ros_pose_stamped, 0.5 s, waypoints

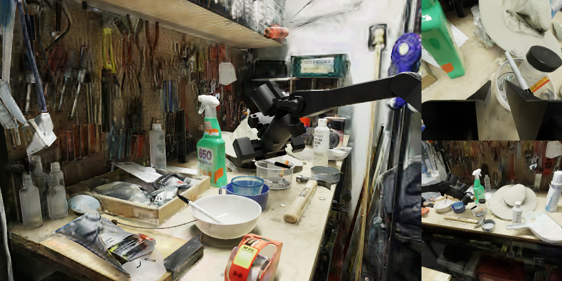R 558 -279 93, 50 -58 -64, -70 -71 9, 20. Camera 323 474 290, 45 -87 -19, -89 -46 -1
pose: {position: {x: 0.5585, y: -0.2787, z: 0.0931}, orientation: {x: 0.845, y: -0.328, z: 0.372, w: 0.200}}
gripper: {position: 0.0199}

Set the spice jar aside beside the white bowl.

pose: {position: {x: 0.5733, y: -0.2970, z: 0.0652}, orientation: {x: 0.844, y: -0.330, z: 0.373, w: 0.199}}
gripper: {position: 0.0000}
